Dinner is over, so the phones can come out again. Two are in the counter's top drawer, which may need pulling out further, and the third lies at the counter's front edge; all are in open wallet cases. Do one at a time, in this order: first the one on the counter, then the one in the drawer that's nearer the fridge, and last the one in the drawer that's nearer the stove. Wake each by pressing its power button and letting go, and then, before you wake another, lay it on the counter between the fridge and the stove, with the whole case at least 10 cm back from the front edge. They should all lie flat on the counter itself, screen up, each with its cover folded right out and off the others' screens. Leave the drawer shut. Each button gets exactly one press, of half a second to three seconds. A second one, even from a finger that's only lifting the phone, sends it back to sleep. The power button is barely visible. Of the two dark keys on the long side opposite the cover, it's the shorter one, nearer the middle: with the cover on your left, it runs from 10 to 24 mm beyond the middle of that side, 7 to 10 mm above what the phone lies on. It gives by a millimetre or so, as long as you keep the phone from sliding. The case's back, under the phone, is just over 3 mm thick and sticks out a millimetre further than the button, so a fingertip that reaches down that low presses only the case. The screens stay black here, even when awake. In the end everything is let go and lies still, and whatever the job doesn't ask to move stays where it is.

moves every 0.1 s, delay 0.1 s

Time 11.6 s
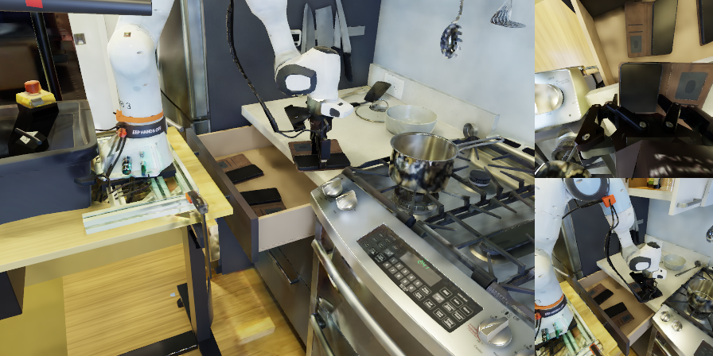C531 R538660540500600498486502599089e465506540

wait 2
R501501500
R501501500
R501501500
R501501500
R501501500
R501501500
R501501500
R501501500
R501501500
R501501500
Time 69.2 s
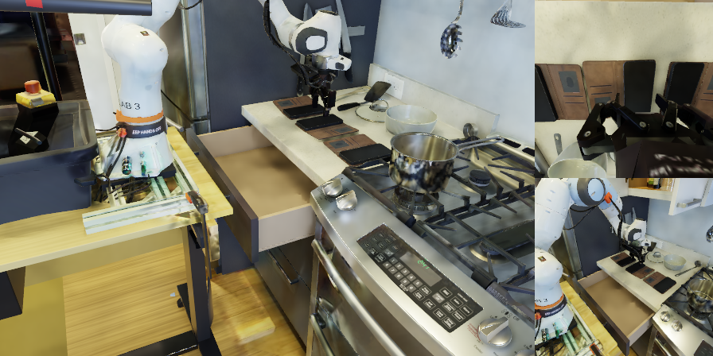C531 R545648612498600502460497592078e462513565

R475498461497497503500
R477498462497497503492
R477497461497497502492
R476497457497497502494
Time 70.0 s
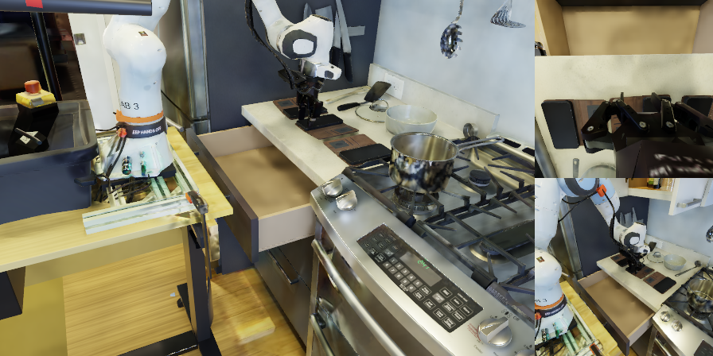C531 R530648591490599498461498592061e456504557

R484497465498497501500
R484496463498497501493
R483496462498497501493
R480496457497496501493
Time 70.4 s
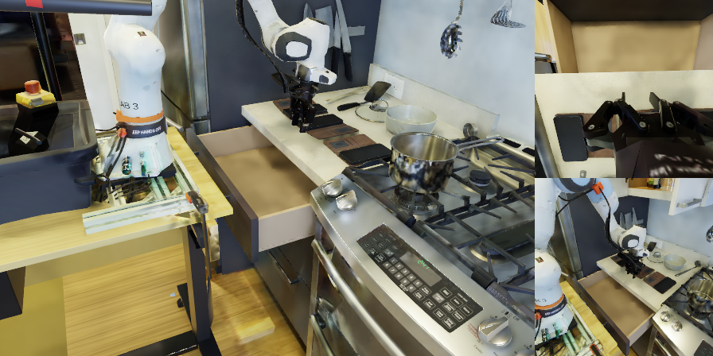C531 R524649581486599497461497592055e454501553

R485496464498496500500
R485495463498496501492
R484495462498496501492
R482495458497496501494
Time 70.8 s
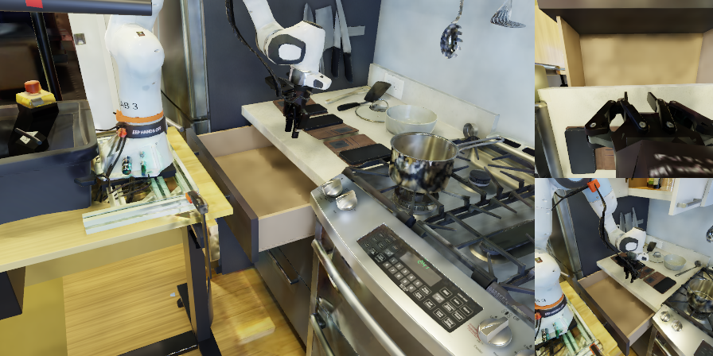C531 R517649570484599496461498592046e451498550

R486495465498497501500
R485495464498497501492
R485495462498496501492
R482496457498496501495
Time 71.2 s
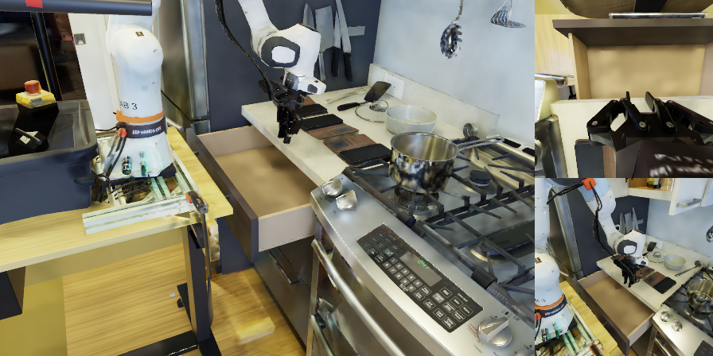C531 R511649560481598494461498592038e448496546

R487496465498496500500
R487495464498497500492
R486495463498497501492
R483495458498497501494
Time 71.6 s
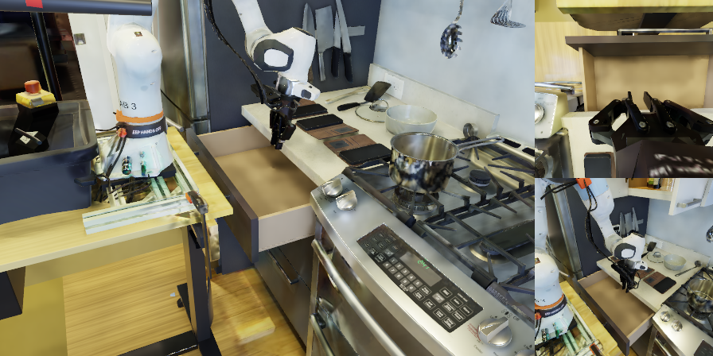C531 R504650550478597492461499592030e446494543

R488495465499496501500
R487495463499496501492
R487495462498496501492
R484495457498497501495
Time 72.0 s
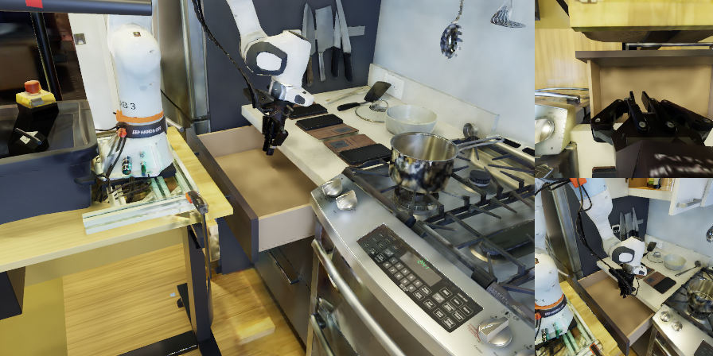C531 R498650540475596491460498592022e443492539

R489495465498497500500
R488495464499497500493
R487494462499497501492
R484495457498497501493
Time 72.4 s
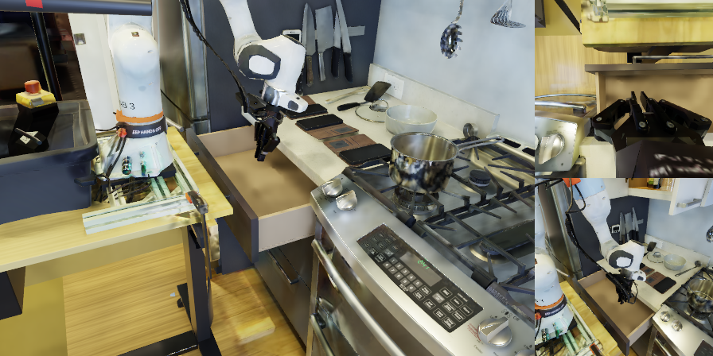C531 R491650530473596489460499592015e441491536

R489495464499497501500
R488496463499497501492
R487498462499497501492
R484500457498497501495
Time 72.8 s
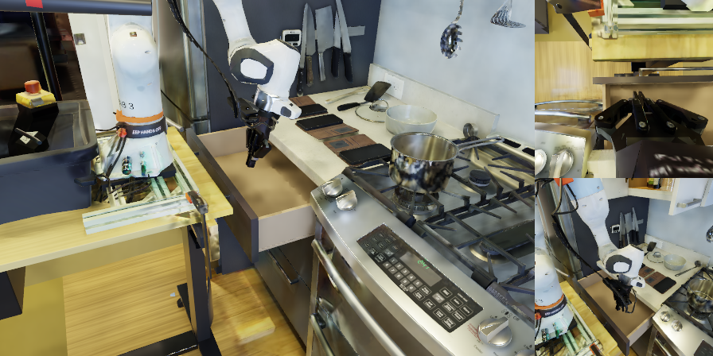C531 R485650520470595488460499592006e439490532

R489500464498497500500
R490510468499497500500
R490519472499497499500
R488528471499497500490
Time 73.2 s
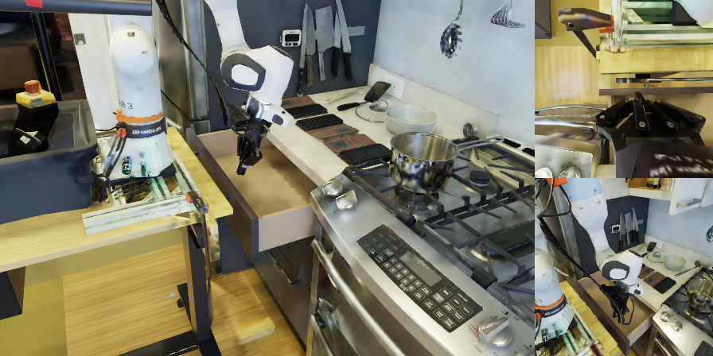C531 R479652512469594488461499592003e440490530

R488536472498496500498
R490541475498496501498
R496533480498497501500
R500530484498497501500
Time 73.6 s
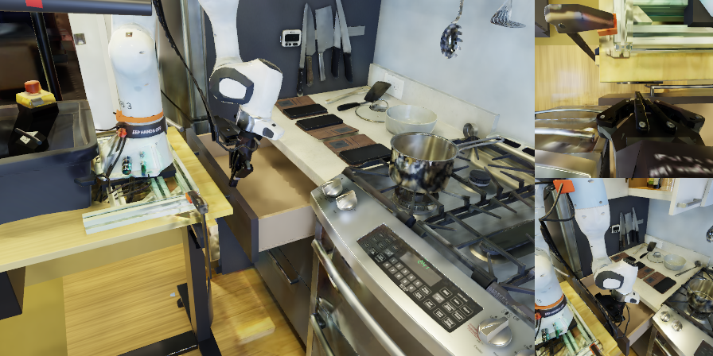C531 R473660507469594488460499592001e447493531

R504528487499497501500
R507521489
R508521489
R509520488
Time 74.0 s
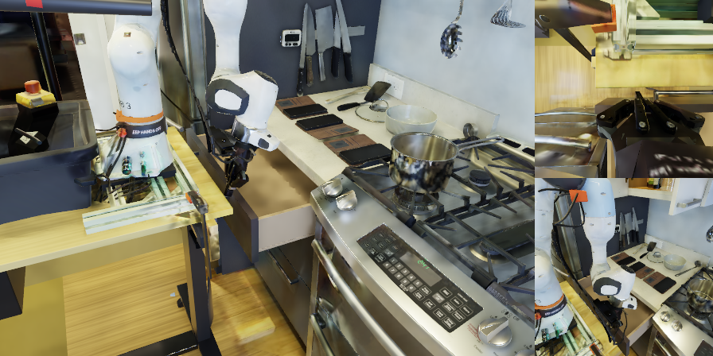C531 R470667506469594487459499591001e456498532

R510520488
R510517489
R510516489
R511515490
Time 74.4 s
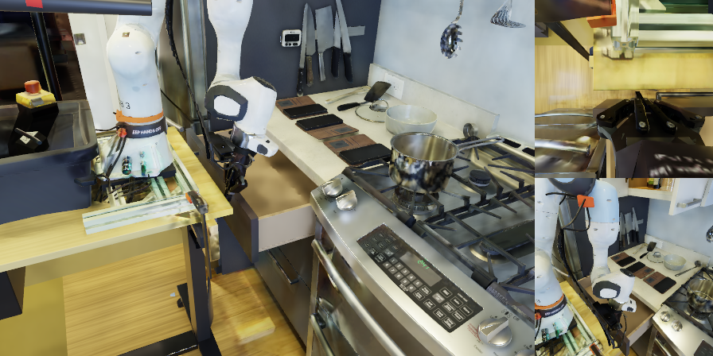C531 R469670505469594487459499591001e460501532

R511515490
R510516490
R510516490
R510514490
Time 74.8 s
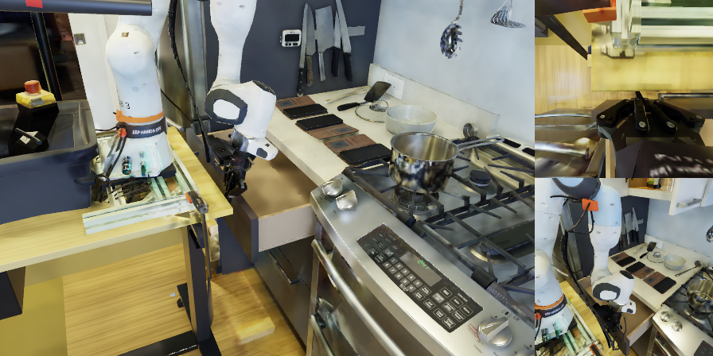C531 R469673505469594487459499591001e463503532

R510512491
R511509491
R512508492
R512507492
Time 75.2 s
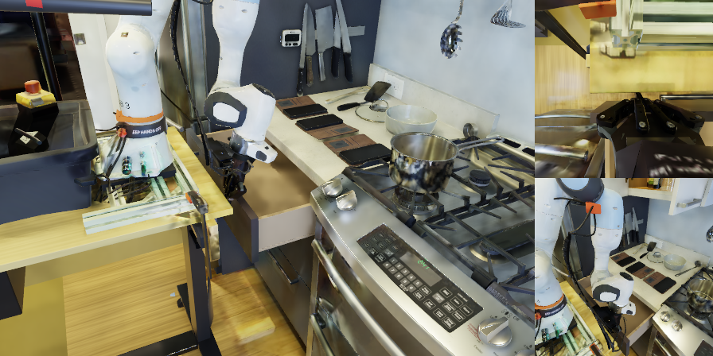C531 R468674505468594486459499591001e465505532

R512506492
R510506492
R506505494
R502503497
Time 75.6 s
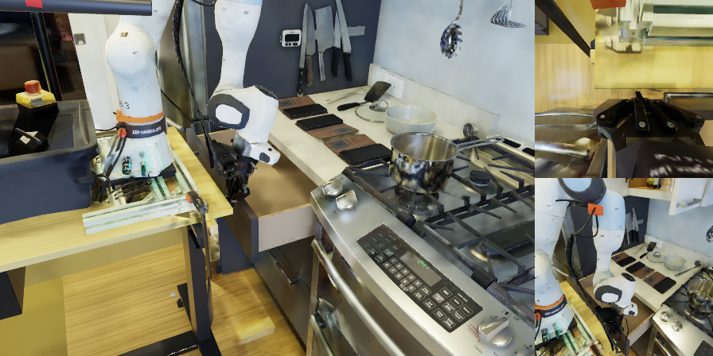C531 R471675503469594486458500591001e466506532

hold
hold
R500498502
R500498501
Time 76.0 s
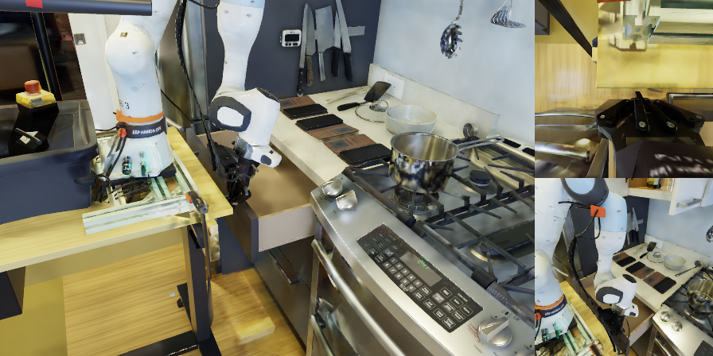C531 R471676502469594486457500590001e468507531

R500498501
R500498501
R500498501
R500498501
R500498501
R500498501
R500498501
R500498501
R500498501
R499498501
R499498501
R498499501
R498499501
hold
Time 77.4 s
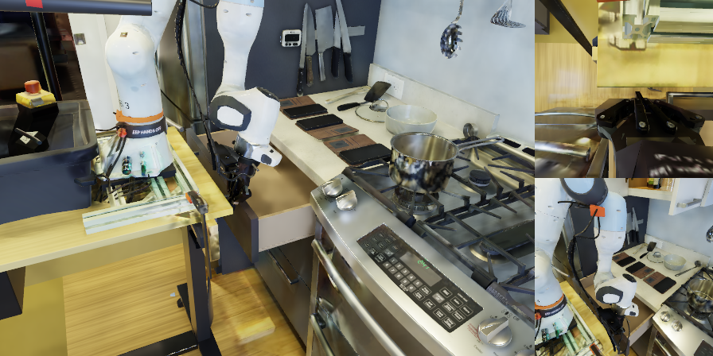C531 R472676503469594486457500590001e467507531

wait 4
R504501501500501499500
R507501503
R510502504501500497500
R513503506501500497500
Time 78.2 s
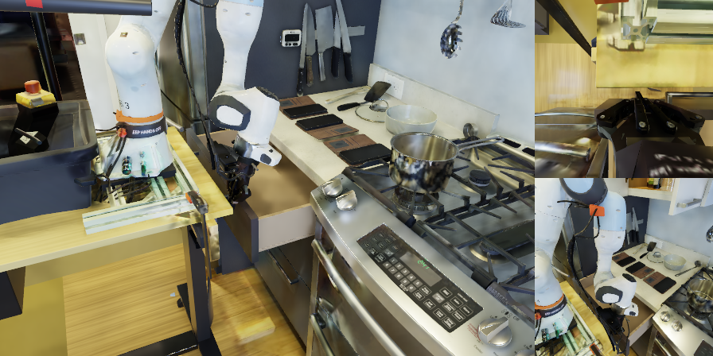C531 R472676503469594486458500591001e467507532

R515504506501500496500
R515504505501501496500
R523505507503501494500
R532507511505501490500
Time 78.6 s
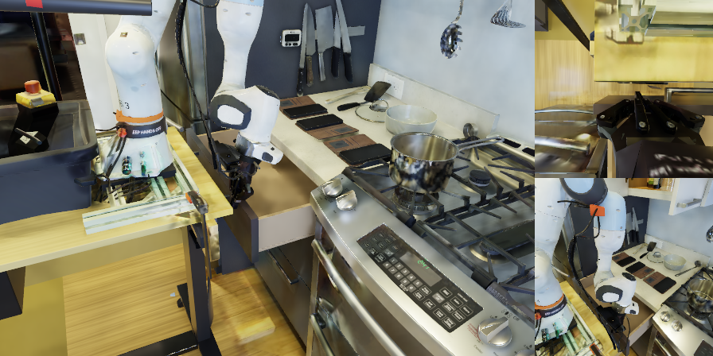C531 R474676505471595487458500591001e467506531

R546508518507500485500
R560509524508499481500
R561508524507498482500
R567509526507497481500
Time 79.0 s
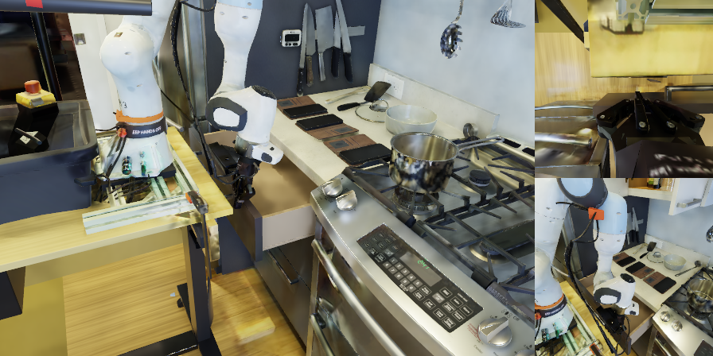C531 R478677507479598493460498592001e467507526

R570510528507497480500
R564510525506497482500
R568511527507498481500
R570513528508498480500
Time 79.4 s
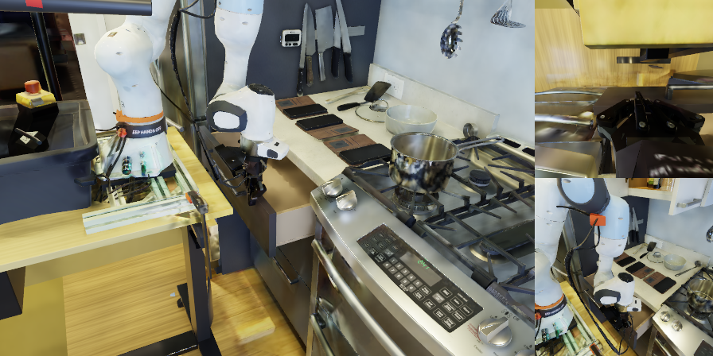C531 R488677512493600498460499591001e468508520

R565513525507498482500
R568514527508498482500
R571514528509497481500
R565514526508497483500
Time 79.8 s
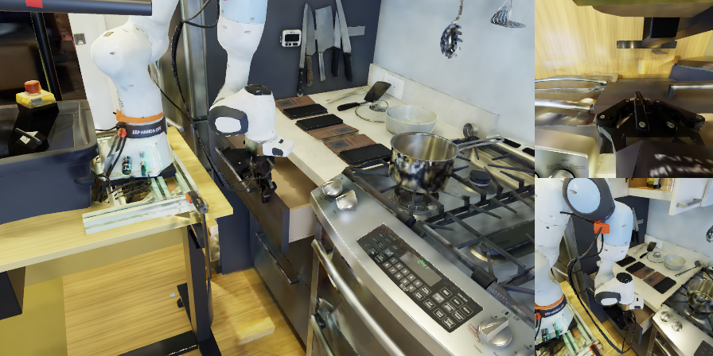C531 R498678516507600503460500592001e470511516

R567514527508498482500
R568514528509498482500
R571513530510499481500
R574513532510499480500
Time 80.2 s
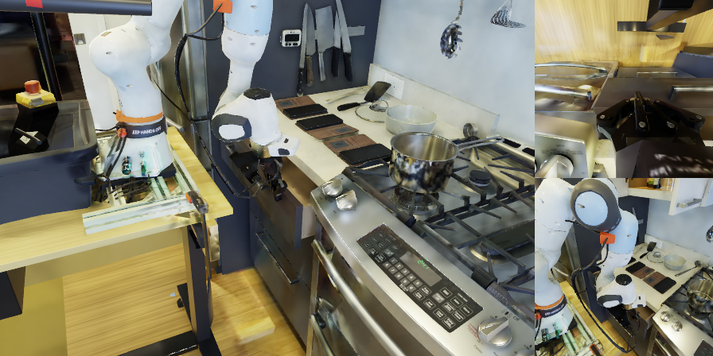C531 R508679520519598508458501591001e474517511

R575513532511500480500
R575512532511500480500
R563511527509500484500
R555510524508500487500
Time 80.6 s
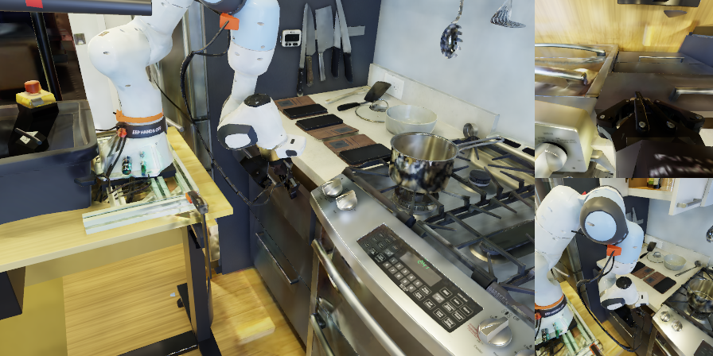C531 R520680526532594513457502590001e477523507

R548509521507500490500
R544508520506500492500
R543506520506500492500
R542506520506500492500e510524490
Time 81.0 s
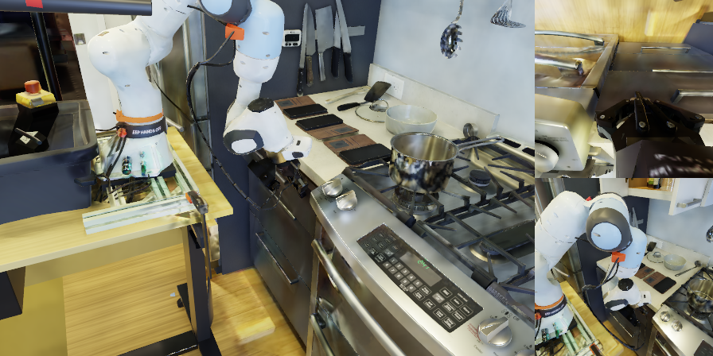C531 R527681528537592516457502590001e479527506

R543506520506501493500
R542506520506501493500
R541506519505500493500
R539506518504500494500
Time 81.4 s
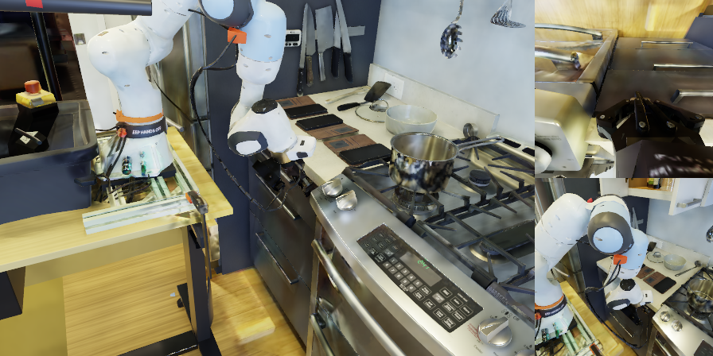C531 R531681530539591517457501591001e480529505

R538505518504500494500
R537505517504501494500e508521494
R536505517504501494500e508521494
R534505516504500495500
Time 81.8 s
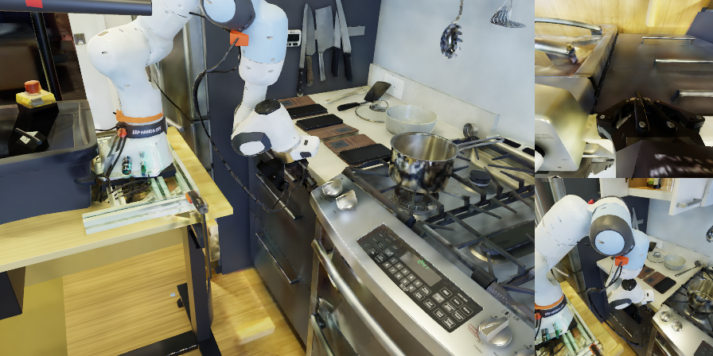C531 R534681532540590518458501591001e481530505

R531505515504500495500
R529505514503499495500
R529505514503499495500
R529505514503499495500
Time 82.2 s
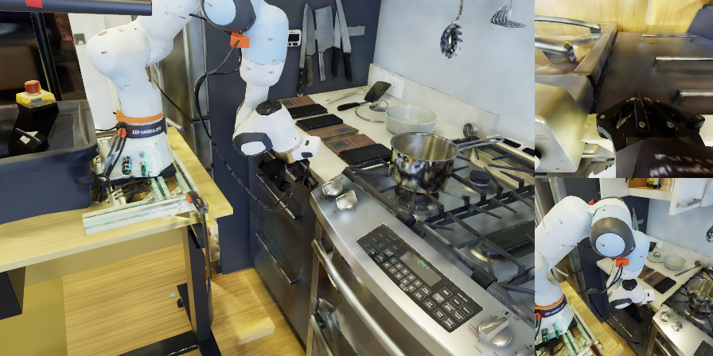C531 R535681532541589518458501591001e481531505

R529505514503499495500
R529505514503499495500
R529504514503499495500
R529504514503500495500
R515503507502500497500
R501502501501500499500
R500502500
R486498495500499502514
R472495490499499505513
R465492488498499506509
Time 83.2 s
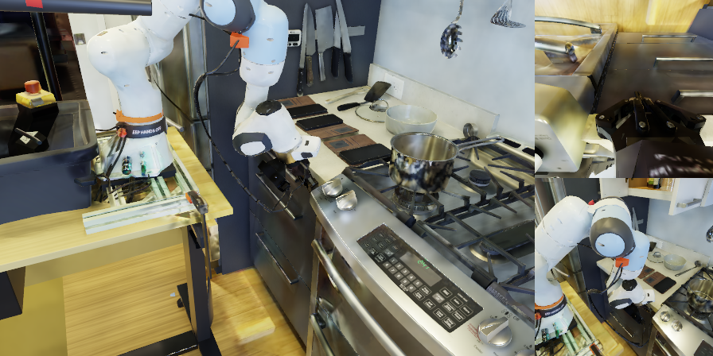C531 R535681532541590518458501591008e480530504

R455480488497499509540
R449469489495499512540
R448462490494499514540
R449458491494499514540
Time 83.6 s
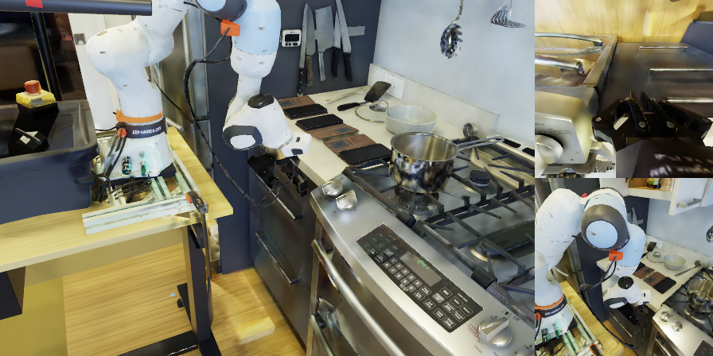C531 R524677528534593515458500591025e476523505

R462467494496499511540
R475478498497500507540
R486489501499501504540
R492497503500501503531
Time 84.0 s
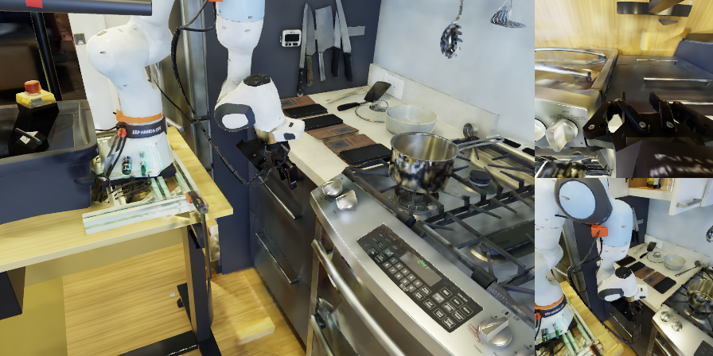C531 R515668525526596511457502590062e466509510

R495502505501501503522
R497503505501501503512
R499502505
R501501503
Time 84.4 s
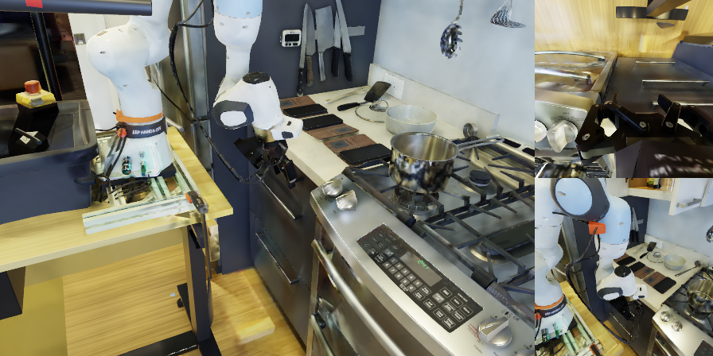C531 R513668526524596511458500591089e465508511

R502500502
R503499500
R503499499
R503499499
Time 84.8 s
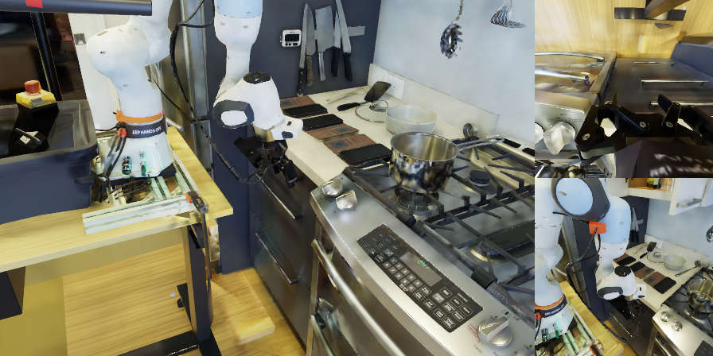C531 R513668526523597511458500591089e465508511

hold
hold
hold
hold
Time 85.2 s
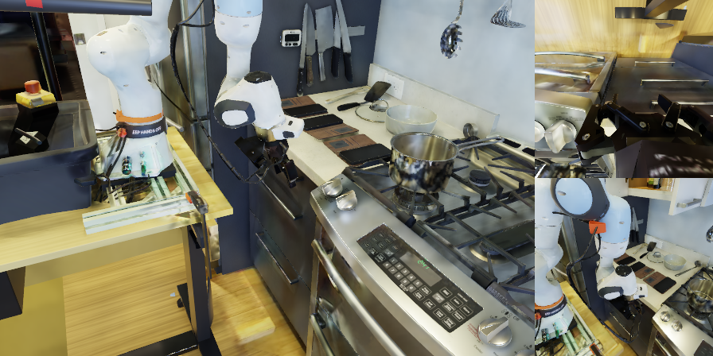C531 R513668526524597511458500591089e465508511

hold
hold
hold
hold
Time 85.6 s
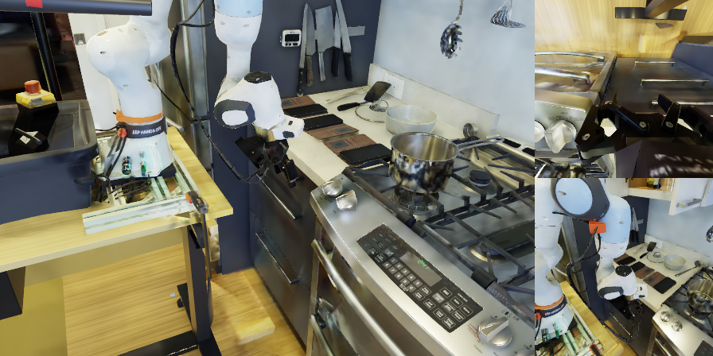C531 R513668526524597511458500591089e465508511

hold
hold
hold
hold
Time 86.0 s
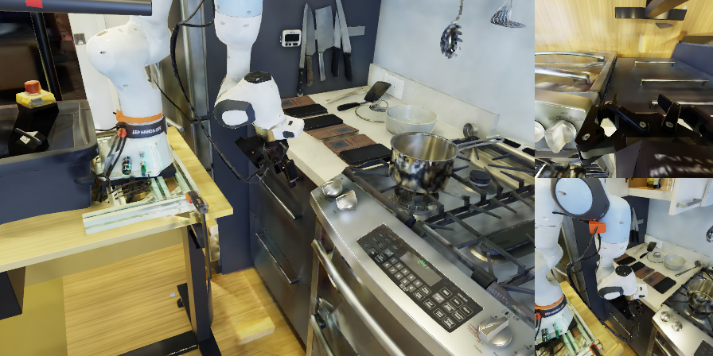C531 R513668526524597511458500591089e465508511

hold
hold
